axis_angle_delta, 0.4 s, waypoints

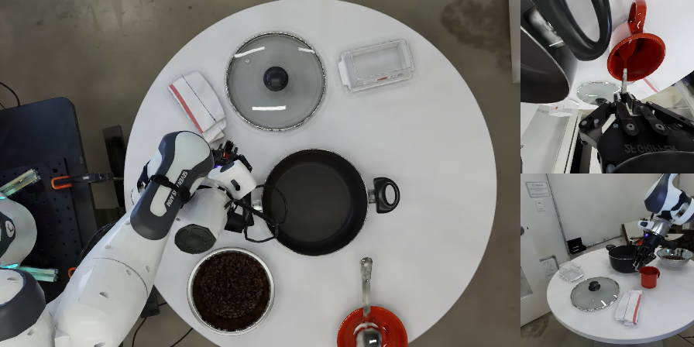R 518 80 114, 25 52 -82, -90 44 0, 14. Camera 547 -76 1386, 2 7 -100, 98 -22 1

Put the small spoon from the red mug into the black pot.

position: 1.7 2.3 12.1; rotation: -0.63 0.56 -0.55 7.0; gripper: 0.0
